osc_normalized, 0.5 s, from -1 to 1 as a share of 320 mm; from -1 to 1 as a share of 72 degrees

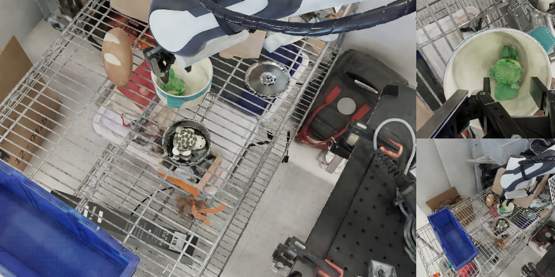R 723 -28 58, 4 15 -99, 35 92 15, 52. Camera 378 373 866, 23 -35 -91, -83 -55 0

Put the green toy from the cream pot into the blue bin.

[-0.028, 0.011, -0.058, 0.002, -0.001, 0.004, -0.18]
